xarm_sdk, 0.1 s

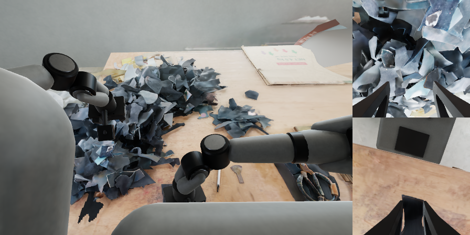R 223 33 71, -19 -4 -98, -26 97 1, 23. L 476 270 192, 26 7 -96, -17 98 3, 52. Base. Camera 64 58 628, 70 -1 -72, -1 -100 0
right.set_servo_cartesian([223.3, 32.9, 71.2, 179.5, -11.3, -165.1])
right.set_gripper_position(213)
left.set_servo_cartesian([476.3, 269.6, 192.2, 178.5, 15.7, -170.3])
left.set_gripper_position(490)
base.move(0.0, 0.0, 0.0)

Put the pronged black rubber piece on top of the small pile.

right.set_servo_cartesian([225.6, 31.5, 71.8, 179.8, -11.0, -165.2])
right.set_gripper_position(0)
left.set_servo_cartesian([476.6, 269.9, 192.1, 178.5, 15.7, -170.3])
left.set_gripper_position(504)
